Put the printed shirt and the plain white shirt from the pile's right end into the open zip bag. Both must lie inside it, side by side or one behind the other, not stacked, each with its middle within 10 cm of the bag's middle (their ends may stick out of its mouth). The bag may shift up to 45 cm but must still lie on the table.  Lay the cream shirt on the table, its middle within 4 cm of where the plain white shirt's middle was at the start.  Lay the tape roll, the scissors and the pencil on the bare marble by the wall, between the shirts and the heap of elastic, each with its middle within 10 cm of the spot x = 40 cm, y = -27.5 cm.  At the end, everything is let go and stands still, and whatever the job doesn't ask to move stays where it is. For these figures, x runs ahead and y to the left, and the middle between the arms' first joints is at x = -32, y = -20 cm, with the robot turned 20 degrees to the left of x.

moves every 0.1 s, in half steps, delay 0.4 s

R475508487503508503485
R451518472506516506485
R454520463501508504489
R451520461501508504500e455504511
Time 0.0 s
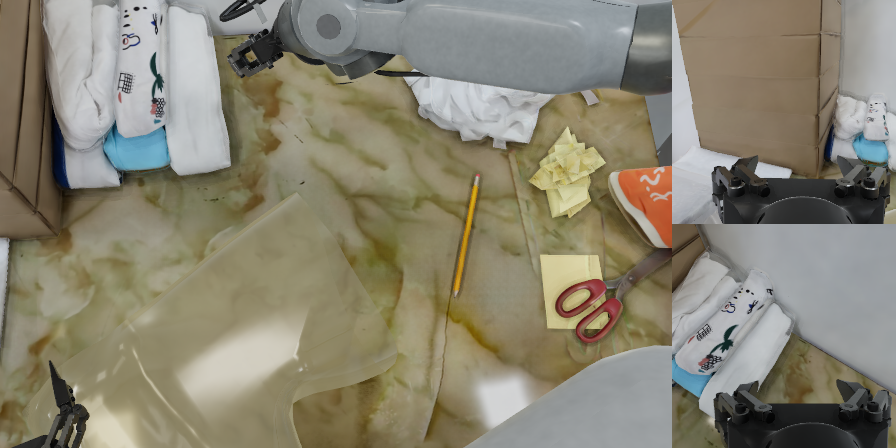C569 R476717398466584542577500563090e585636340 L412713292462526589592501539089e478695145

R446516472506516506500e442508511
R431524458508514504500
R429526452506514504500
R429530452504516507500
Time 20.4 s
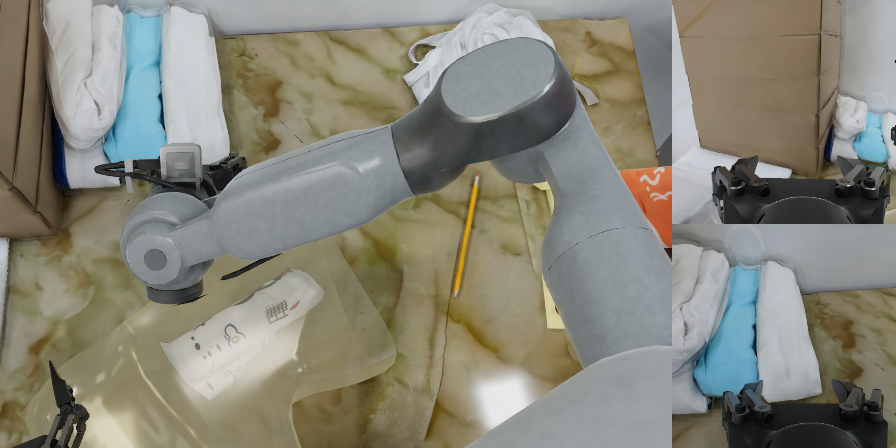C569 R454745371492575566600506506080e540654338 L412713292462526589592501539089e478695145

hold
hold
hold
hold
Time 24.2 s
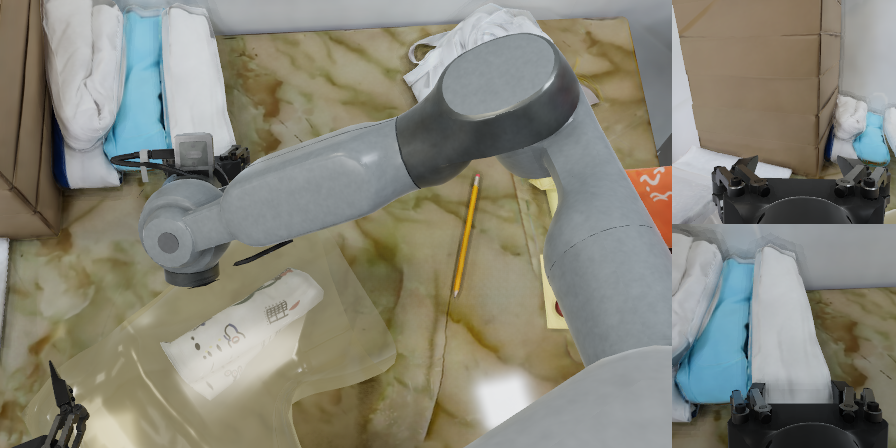C569 R456750377489576565599505511067e543652339 L412713292462526589592501539089e478695145

R573468518488470489490
R573468518488470489490
R571466516488472489490
R571466516490472489490
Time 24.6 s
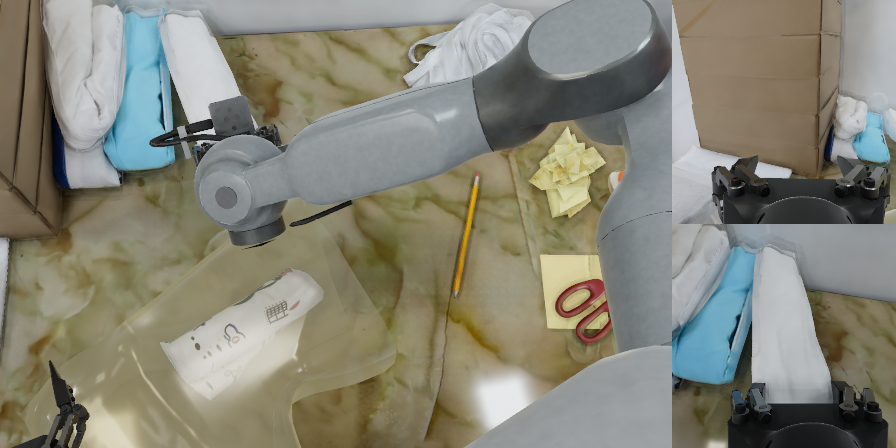C569 R466745378481582554594500533067e560643343 L412713292462526589592501539089e478695145

R569466517490470489490
R569466517488470489490
R570466519489472491490
R568466521491472491490e547446482
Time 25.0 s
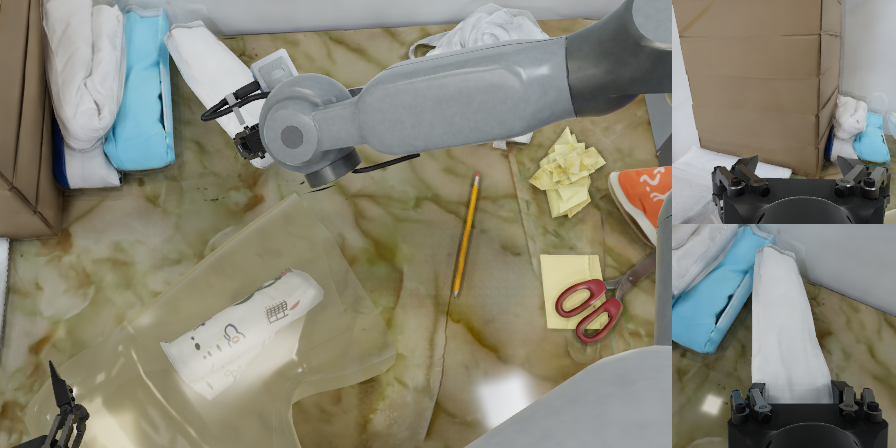C569 R478739380477588541583496555067e576634342 L412713292462526589592501539089e478695145

R570470521491472491490e518400485
R571468525493470492490
R575466534497468492490
R572472533498466494490e514434478
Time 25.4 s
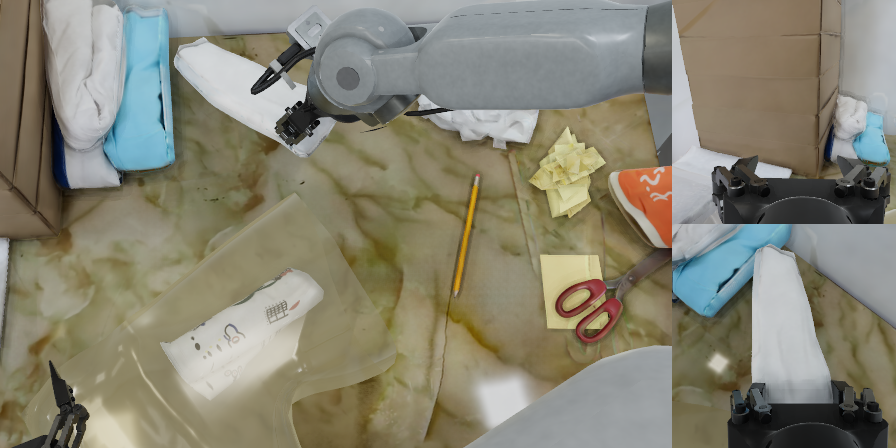C569 R490733381475593527567497574067e588625339 L412713292462526589592501539089e478695145

R570482532501466497490
R568488532503468501490
R566494528502470506490e525474481
R567498530504470507490e520474483
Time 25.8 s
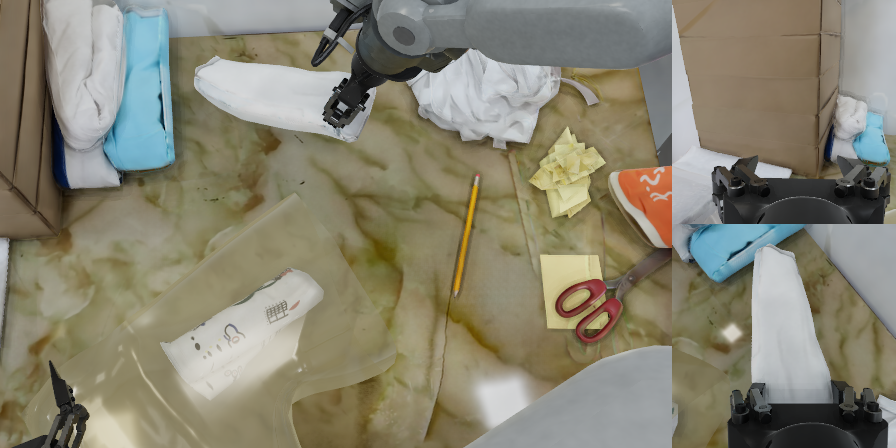C569 R503728383474595514546499589067e591609336 L412713292462526589592501539089e478695145

R568500528504468507490
R564504521503468508490
R565510512500468506490
R562514502500468506490
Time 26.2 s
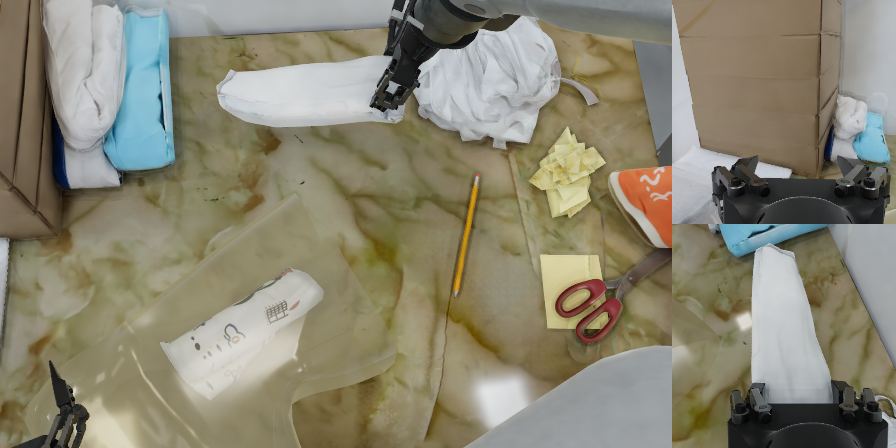C569 R514726388468594508522499598067e596603332 L412713292462526589592501539089e478695145

R559518495498470507490
R558522485496470506490
R558526477495468504490
R554528471492468503490
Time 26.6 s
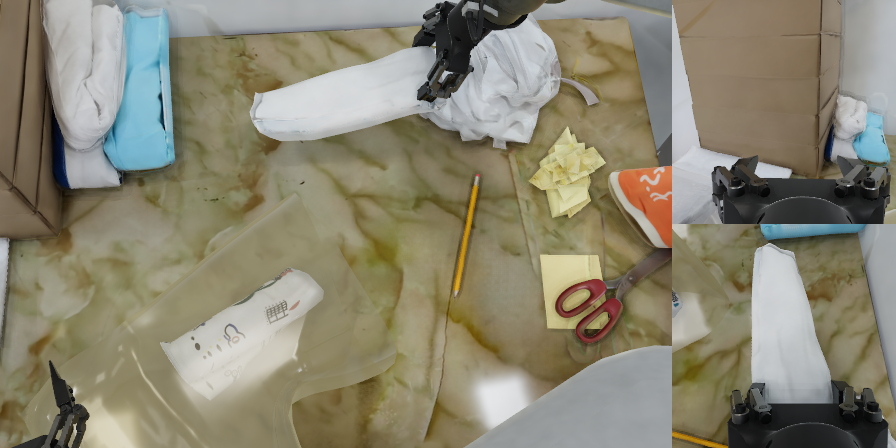C569 R525726391462592501495497600067e600603330 L412713292462526589592501539089e478695145

R554530467492468503490
R554530465492468503490
R534520480496482501490
R528518484496486501490
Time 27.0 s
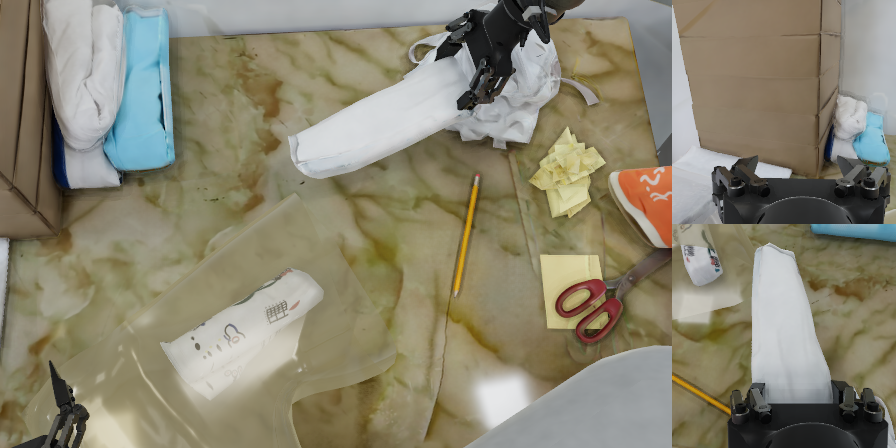C569 R535729387459590488470499595067e602606330 L412713292462526589592501539089e478695145

R527516478495480504490
R532520477496480499490
R519514487497490499490
R511510490498492501490
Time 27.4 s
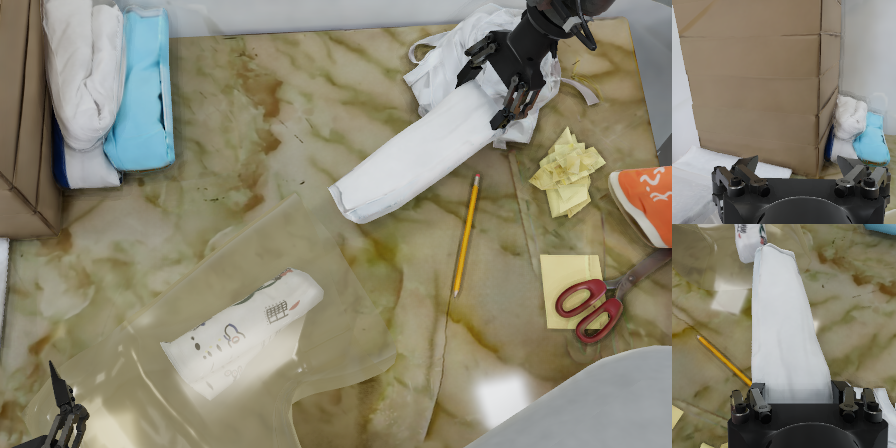C569 R543733381461589477452501587067e601610331 L412713292462526589592501539089e478695145

R513510489496490501490
R515510489496490501490
R512508492498492501490e510520499
R512508492498492501490e513520496
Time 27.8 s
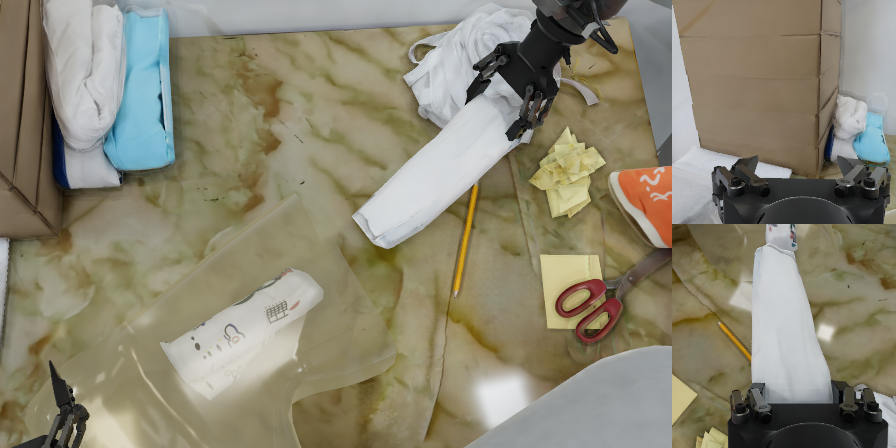C569 R547736378463588470442503581067e600612332 L412713292462526589592501539089e478695145

R509508491499494503490
R513510489498494501490
R510506492
R506504498
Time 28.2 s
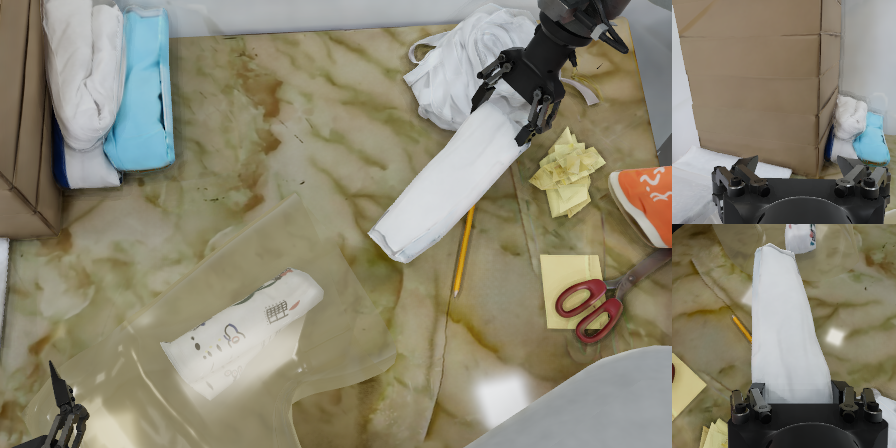C569 R549737376465587466435504576067e600614333 L412713292462526589592501539089e478695145

hold
hold
hold
hold
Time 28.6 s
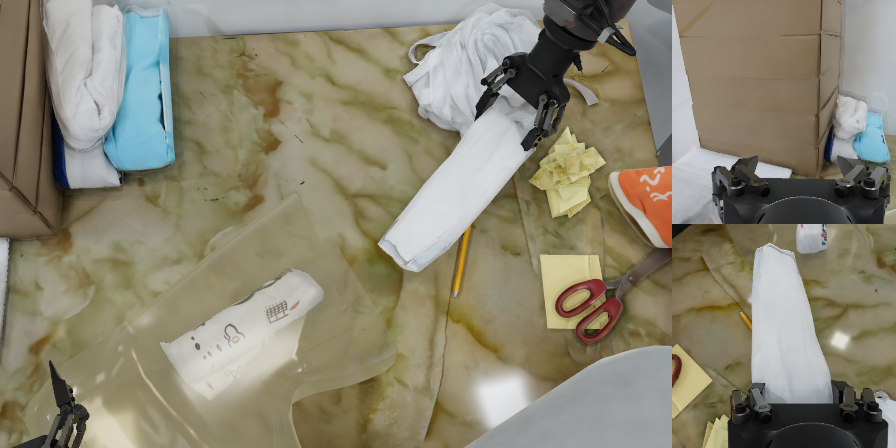C569 R551738374466587464432504573067e601616333 L412713292462526589592501539089e478695145

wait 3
R482510477496502501490
R466520454492502503490
R456526439491502503490
R456526439491504503490
R454524439491504503490e508516497
R456524439491504503490e508518497
R454524439491504503490
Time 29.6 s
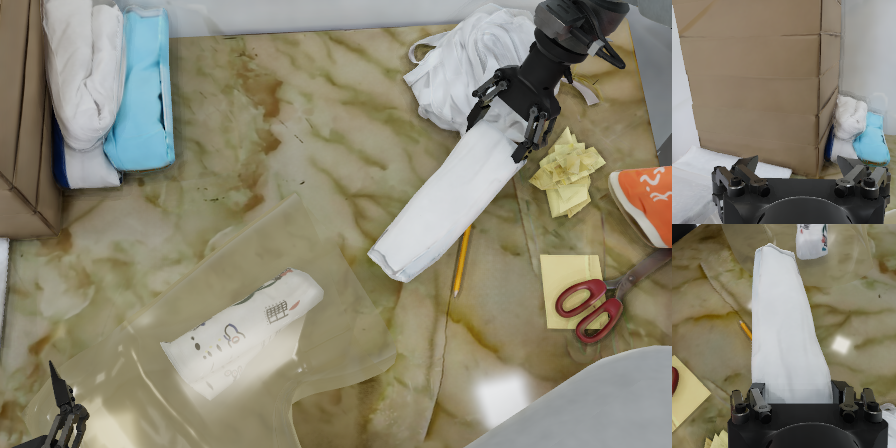C569 R547741369465585462433505574067e601616333 L412713292462526589592501539089e478695145

R457522441492504503490
R453520442492504503490
R451518441493506504490
R451518441493506504490
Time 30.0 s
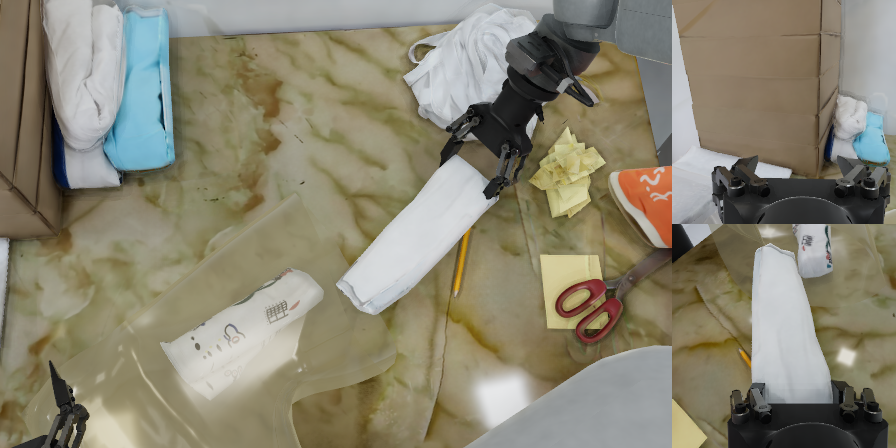C569 R538746358461582458436508576067e601619333 L412713292462526589592501539089e478695145

R452514438493506504490
R450514439495504504490
R450512439497504505490
R448510439497504505490
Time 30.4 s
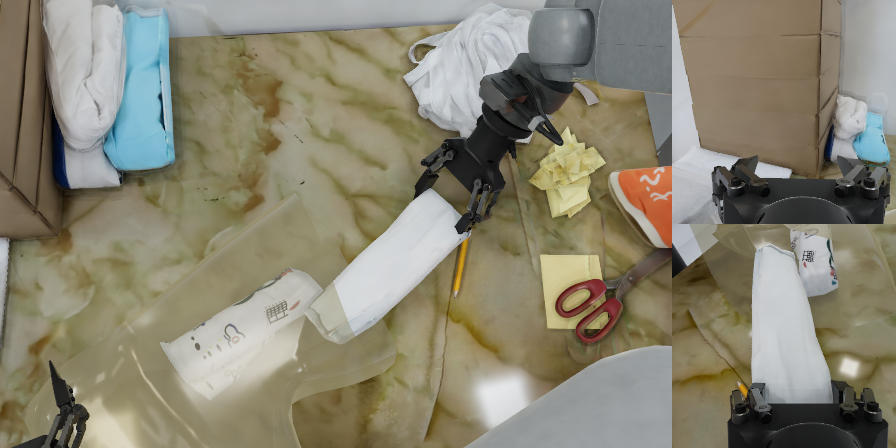C569 R529750348457580457439510579067e601620334 L412713292462526589592501539089e478695145

R448508439497502505490
R447506442497502505490
R445506442499502504490
R447506442499502504490
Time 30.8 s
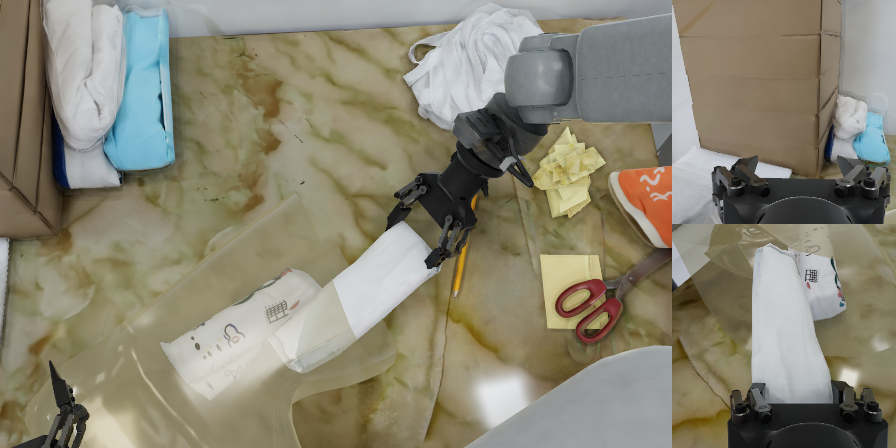C569 R519752337453577457442510581067e600621334 L412713292462526589592501539089e478695145

R451506442
R470504460499500503490
R474502467e496510501
R475504470501502502490
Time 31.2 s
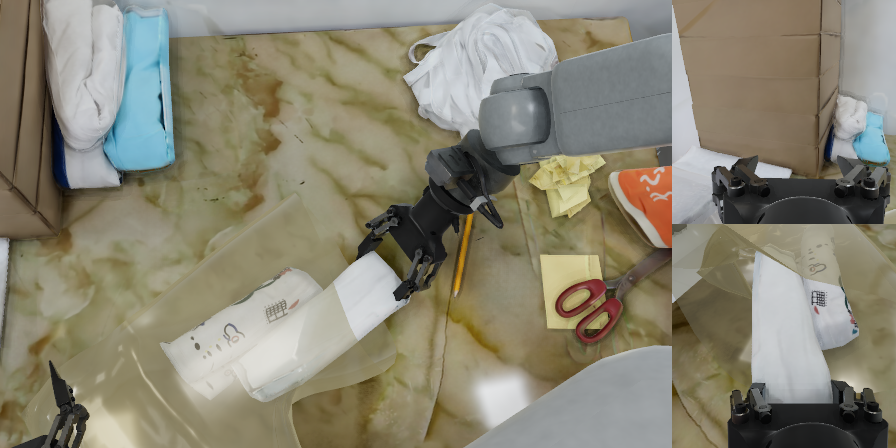C569 R509754328449575459445508583067e598623335 L412713292462526589592501539089e478695145

R475502468
R482502472
R484502478500500500490
R485500482
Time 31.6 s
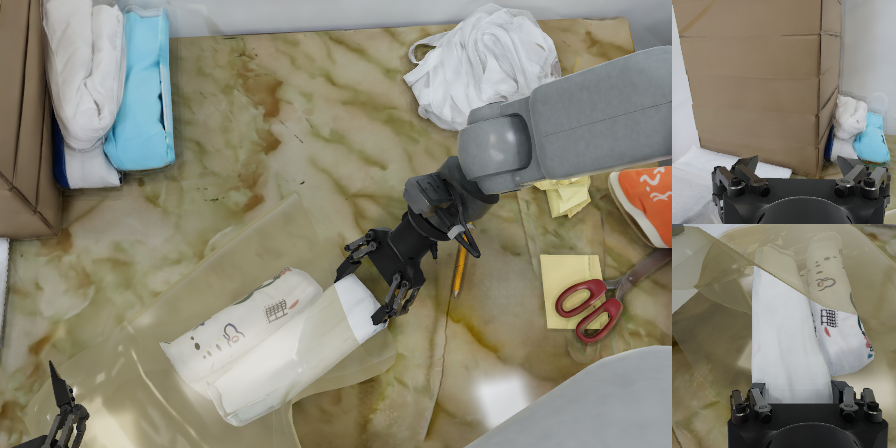C569 R502755321447575459445507583067e595624336 L412713292462526589592501539089e478695145

R490500482499500503490
R489500485
R489502485
R488500483
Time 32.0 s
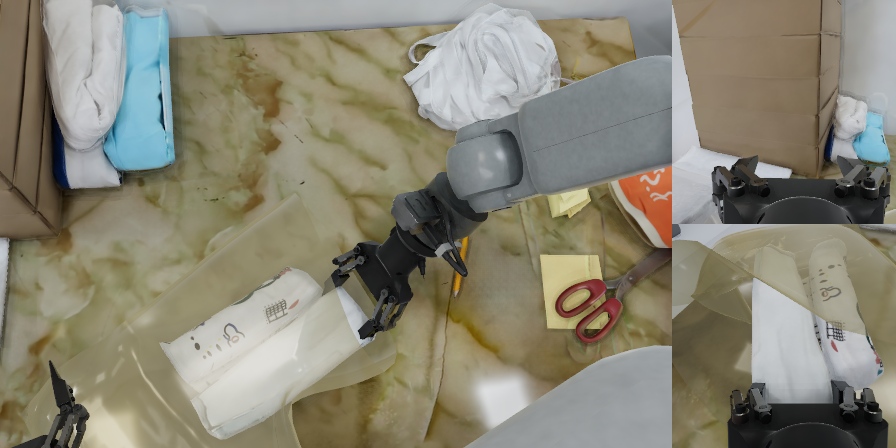C569 R499755317447574460446507584067e594625337 L412713292462526589592501539089e478695145

R492500488500500500514
R497500492500500500514
R499500496500500500512
hold
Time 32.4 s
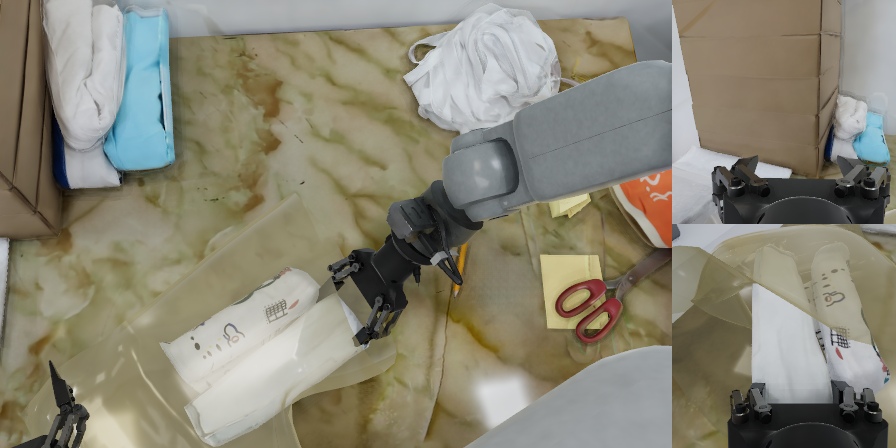C569 R497756315446574460446506584067e593626337 L412713292462526589592501539089e478695145

hold
hold
hold
hold
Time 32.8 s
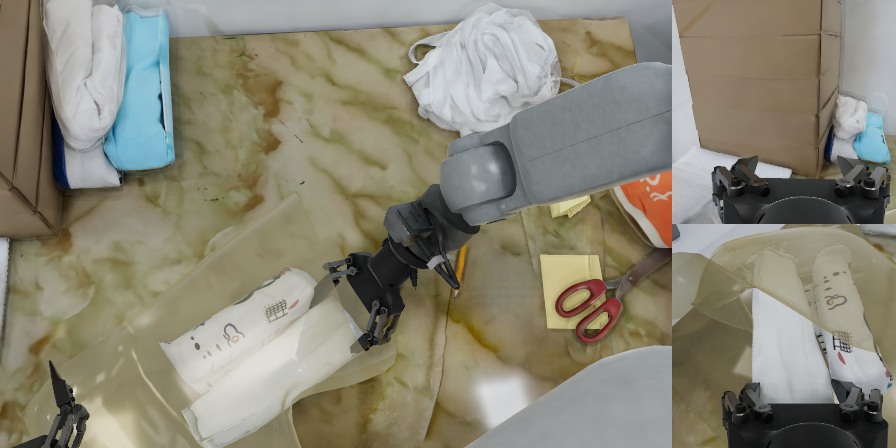C569 R496755314445574460446506584079e593626337 L412713292462526589592501539089e478695145

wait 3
R520480515
R539458527
R555436551494498496500
R563424561488496489500
R538436582494504494500
R513450584499510498500
R508464573497510497500
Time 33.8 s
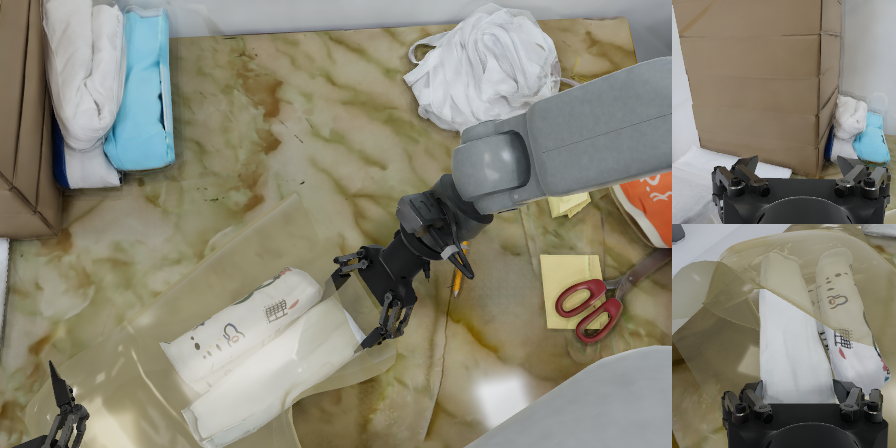C569 R502750315448573457445509583079e598623335 L412713292462526589592501539089e478695145

R491474575500514500500
R478484579503520503500
R473486577504520505500
R485492549503512503500
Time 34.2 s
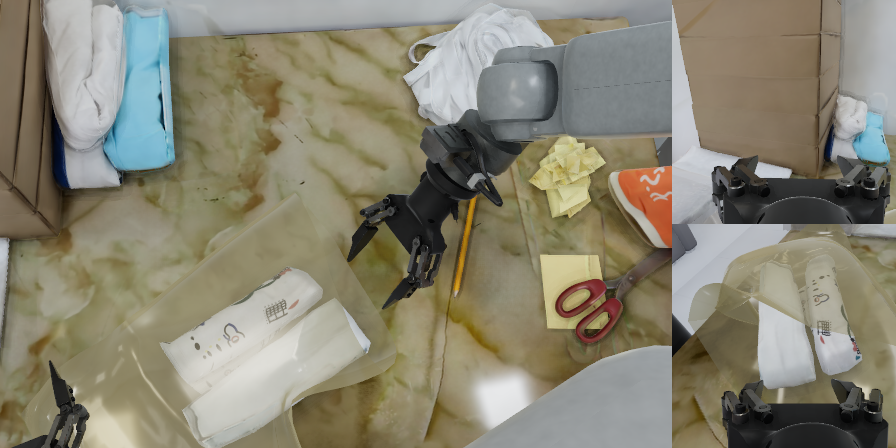C569 R509739327450573453447517583079e604618332 L412713292462526589592501539089e478695145

R482492548503514503500
R475490559501518504500
R472488573501522504500
R482494548503514501500
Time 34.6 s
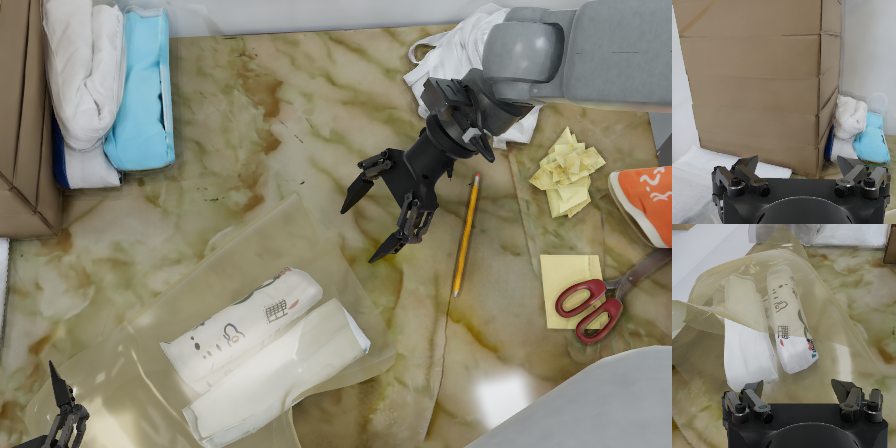C569 R505736341444573460456515589079e603618332 L412713292462526589592501539089e478695145

R474492542501514502500
R460488551499522504500
R455486559501524504500
R450488546499524503500
